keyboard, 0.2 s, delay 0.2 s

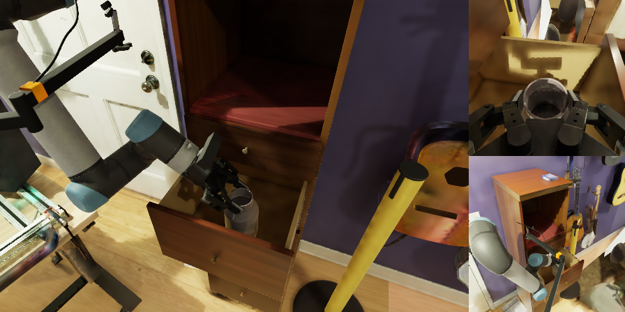R 9 544 450, 74 65 -17, -22 0 -98, 57. Camera 418, -1 67 74, 100 1 0

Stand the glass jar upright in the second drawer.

> d1 f9 i1 x40
